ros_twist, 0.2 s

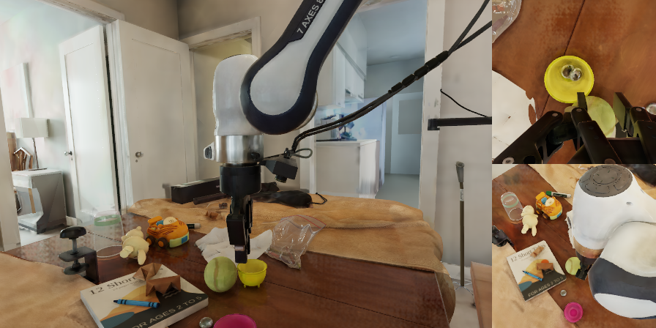R 494 179 78, 0 0 -100, -47 88 0, 35. Camera 200 554 297, 60 -80 -11, -80 -60 -3

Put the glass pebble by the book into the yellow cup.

twist: {linear: {x: -0.006, y: 0.132, z: -0.004}, angular: {x: 0.01, y: 0.01, z: -0.13}}
gripper: {position: 0.034}
